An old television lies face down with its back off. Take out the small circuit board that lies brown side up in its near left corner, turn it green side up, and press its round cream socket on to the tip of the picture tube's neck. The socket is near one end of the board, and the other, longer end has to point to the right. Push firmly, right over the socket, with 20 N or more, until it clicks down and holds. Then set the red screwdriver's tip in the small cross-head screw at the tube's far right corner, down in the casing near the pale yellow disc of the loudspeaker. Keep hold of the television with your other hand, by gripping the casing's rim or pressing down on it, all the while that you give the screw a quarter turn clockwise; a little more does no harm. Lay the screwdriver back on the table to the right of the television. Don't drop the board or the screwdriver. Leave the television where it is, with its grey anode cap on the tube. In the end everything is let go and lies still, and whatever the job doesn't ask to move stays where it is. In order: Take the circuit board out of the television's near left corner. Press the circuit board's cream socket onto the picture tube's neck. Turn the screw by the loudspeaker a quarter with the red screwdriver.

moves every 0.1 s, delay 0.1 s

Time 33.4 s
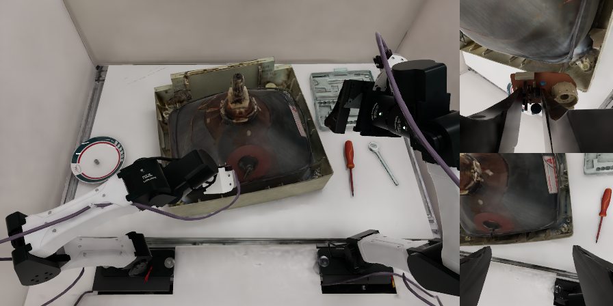C561 R558643350473569567595529509091 L470682338517577561511560421024

R470526491474494516500 L531472509527513512490
R470526491474494516500 L537472510528513511490
R470525490473495516500 L543471509529512510490
R471523490473495515500 L545469508529512509490
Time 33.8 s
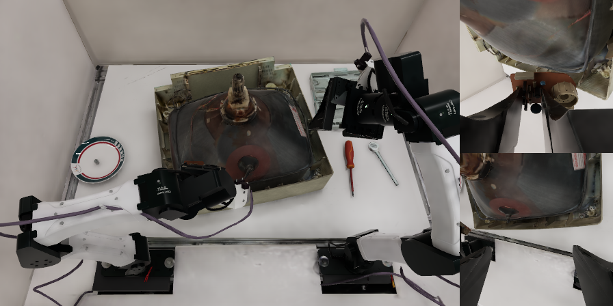C561 R550651350460578549590543505091 L480677337519566572491575434024

R478516490480496512500 L533473507523508506490
R479514490480496511500 L534473506522508506490
R480514489479496512500 L536473505522508507490
R482511490482497511500 L533477503520507507490
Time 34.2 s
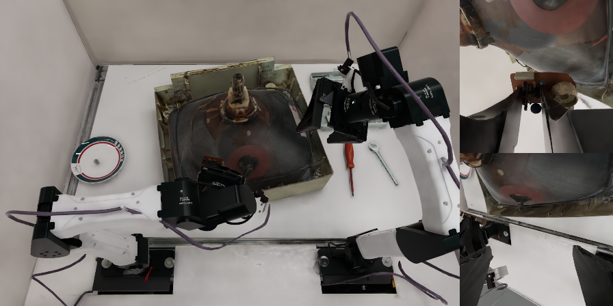C561 R544655349451580534586552501091 L491673338523555581478583449024

R481513491480497511500 L539480502520508509490
R481513490479497511500 L540481502520507510490
R482510491481496510500 L537481502519507509490
R481512491479496510500 L541484502519507510490
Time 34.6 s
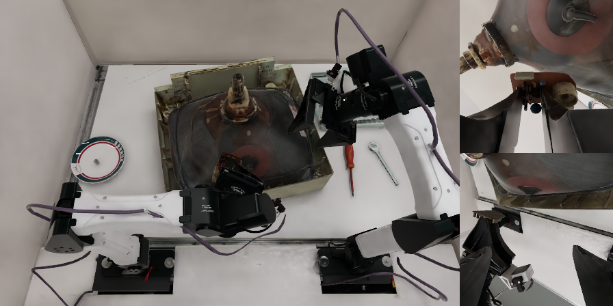C561 R539660350443580519581558494091 L504672338526546585464586465024

R480511490478496511500 L542485503519507512490
R482509489479496511500 L540485503518506511490
R485507489481497510500 L540488504516505511490
R487504489484497508500 L535489504515504510490
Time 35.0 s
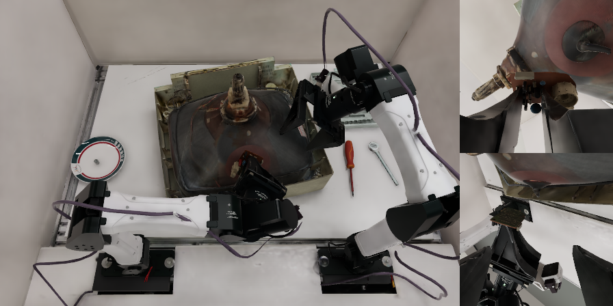C561 R535663350438578508577562488091 L514673339527540588452584476024

R490502488486498507500 L531489504514503510490
R491501489488498506500 L526491504513503509490
R493501488489498505500 L518491503511502507490
R494501489490499504500 L513491503509501505490
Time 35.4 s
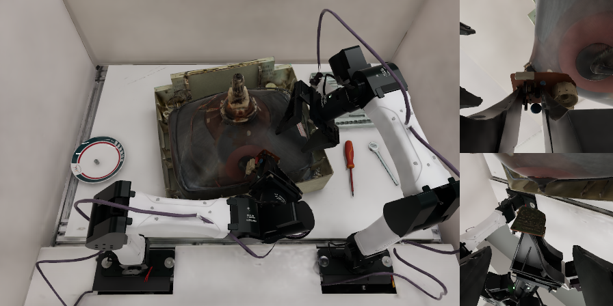C561 R533663350435576503575564485091 L523674340528536589443581486024

R495500489491499504500 L510492503508500504490
R496500489492499503500 L509494504507499504490
R496500490493499503500 L508496505507499504490
R497500490493499503500 L507496505507498503490
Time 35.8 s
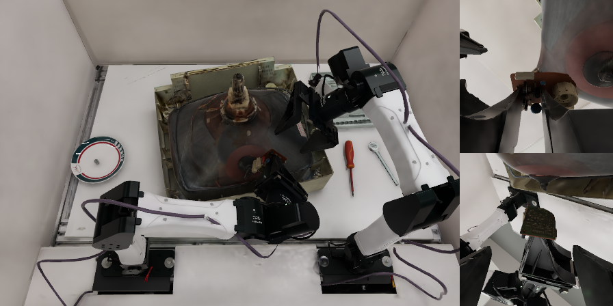C561 R532664349434575501574565484091 L527674340529535589439578489024

R497500491494499502500 L506496506507498503490
R498499493495499501500 L506496505507498503490
R499499495497499501500 L503494504506498502490
R499500497 L501492503505498501490
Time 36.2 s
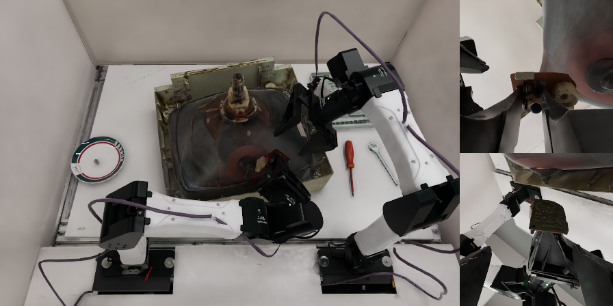C561 R532664347433574497573565481091 L529676342528534590436576491024

L499490502505497500490
L499491502505497499490
L498492502505497500490
L498493502505497500490
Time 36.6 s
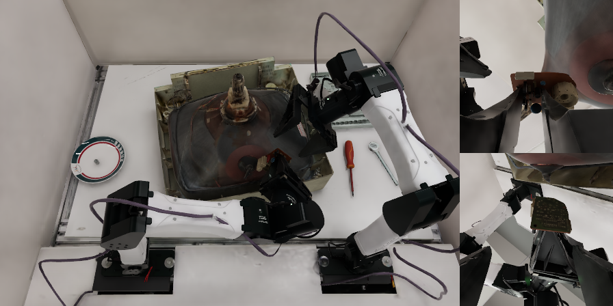C561 R532664347432574496573566481091 L529675342528533590436577492024

L498494502504498500490
L499496501503498500490
hold
hold
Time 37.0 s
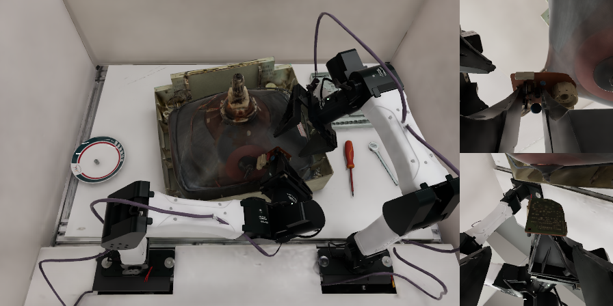C561 R532664347432574496573566481091 L529673342526529592437577493024

hold
hold
hold
R498506499
R495513498499501500500
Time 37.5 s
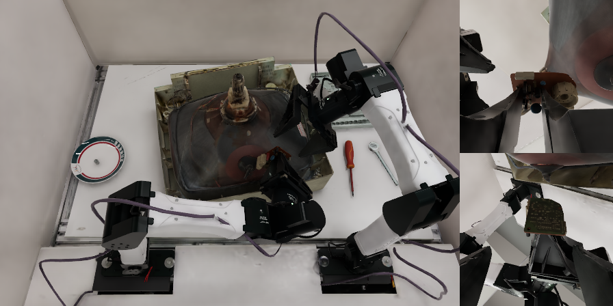C561 R531665347433574494573565480091 L529673342526529592436577493024

R490522497499502500500
R486524498501503501500
R488513500504503502500
R487509504506504502492
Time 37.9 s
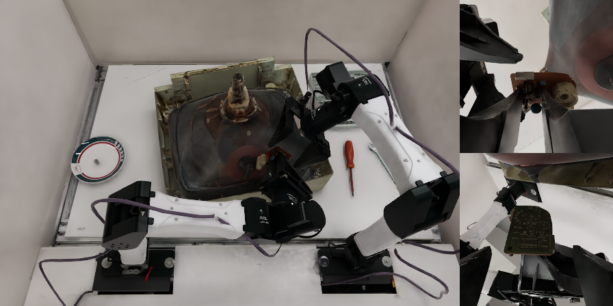C561 R528674343434574489574562475091 L529673342526529592436577493024

R488507508507504502492
R490506506507503502494
R490506506506503501495
R491503507507503501495
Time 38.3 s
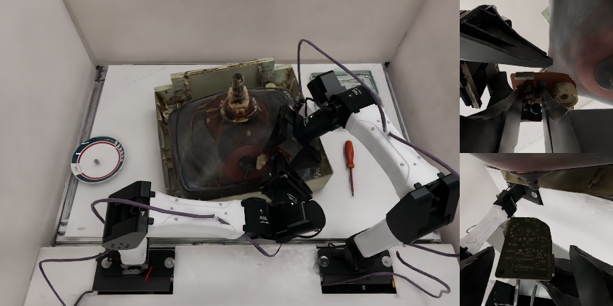C561 R525678343433573490573564475083 L529673342526529592436577493024

R491503507507503501500
R493502506507503501500
R495500507506503500500
R495500507506503500500
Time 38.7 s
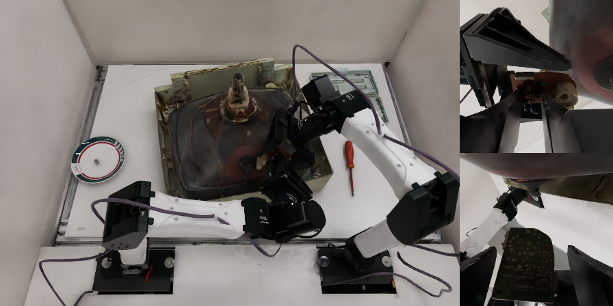C561 R522680343432573491573564475079 L529673342526529592436577493024

R495500507506502500500
R494502506506502500500
R496501506506502500500
R498500506505502500500
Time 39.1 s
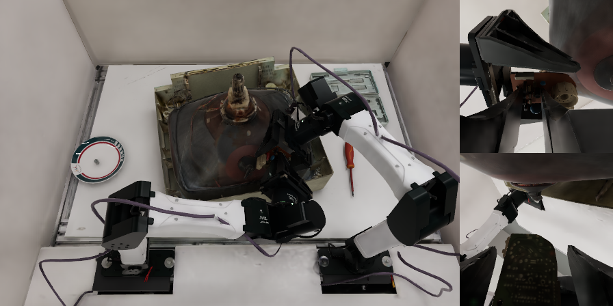C561 R520681343432573491573564475079 L529673342526529592436577493024

R500497506505502500500
R500497506505502500500
R501497506505502500500
R501497506505502500500
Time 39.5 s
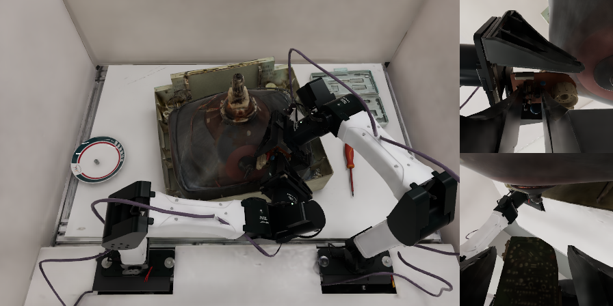C561 R520682344432573492572564475079 L529674342526529592436577493024

R501497505505502500500
R501497503504501500500
R501497502
hold
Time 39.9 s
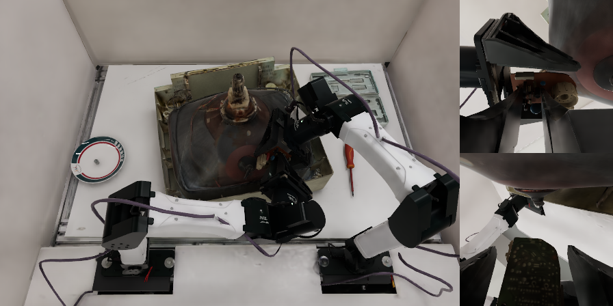C561 R520681345432573496572566477079 L529674342526530592436577493024

hold
hold
R500500500500500500460
R500500500500500500460
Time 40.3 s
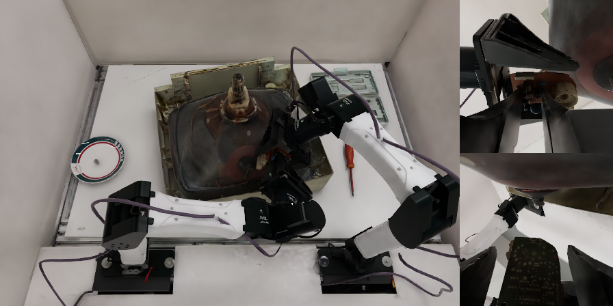C561 R520681345432573496572565477068 L529674342526530592436577493024

R500500500500500500460
R500499500500500500460
R500499500500500500460
R500499500500500500460
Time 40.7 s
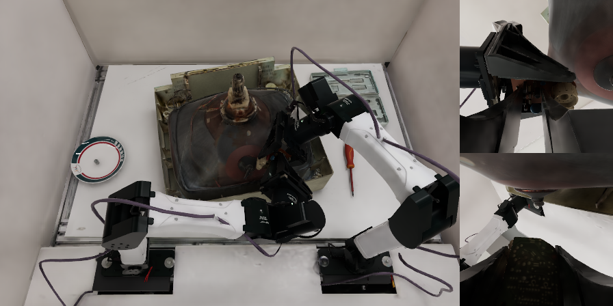C561 R520681345432573496572565477052 L529674342526529592436577493024

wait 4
L500500500500500500514
L500500500500500500508
L500500500500500500507
hold
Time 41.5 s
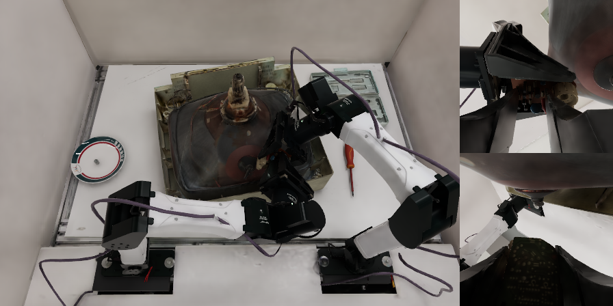C561 R520681345432574496572565477052 L529674342526529592436577493032

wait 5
L499499492
L498498483
L490494472500504500500
L482491463500508500500
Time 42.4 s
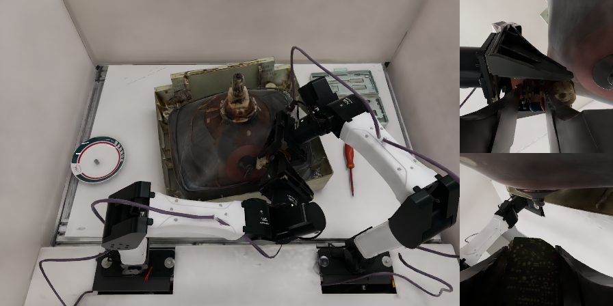C561 R520681345432573496572565477052 L529674339528531591436577494031

L478490471501507500500
R500496502503498502490 L466486478500510498500
R501491503506497504490 L462485483499514497500
R501491503506497504490 L469492488499512499500
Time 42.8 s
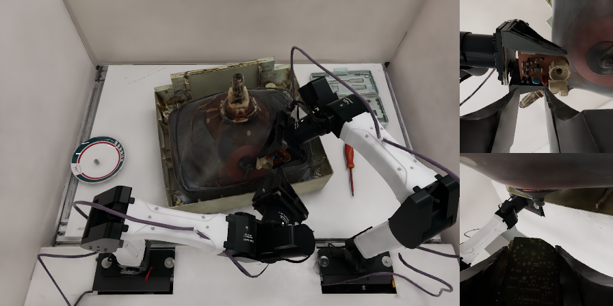C561 R520680345432573497572566478052 L522670330538531587437578500031

R501484505512493506490 L479488494493511494495
R502476508518490509490 L489489501488508490495
R502468510523488512490 L490493509483507489492
R503464510525487514490 L486490515480505486495
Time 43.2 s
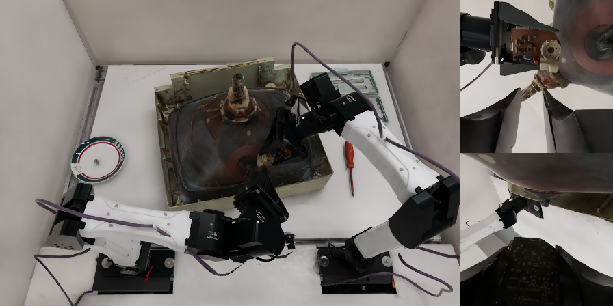C561 R521676347430571501571570489052 L516665329549534580444583499026

R502464509527486514490 L485486519477504484492
R500463509528485514490 L487484518476504483495
R500463510529484514490 L489485516475505482492
R499463510529484515490 L490487514475506483495
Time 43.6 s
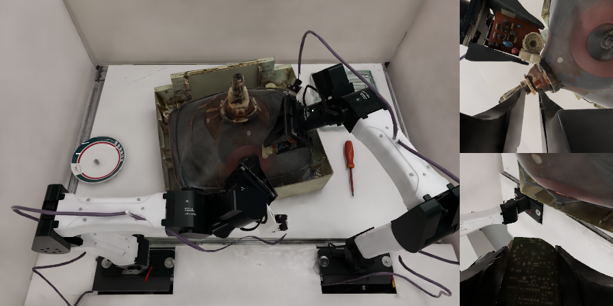C561 R522668350423563507563577511052 L511659336555541572458589481017

R500463510529484515490 L491488513475506483492
R500463509530484515490 L491487512475507482495
R500461509530484514490 L491486510475507481495
R500461509531484514490 L491485509475507481500
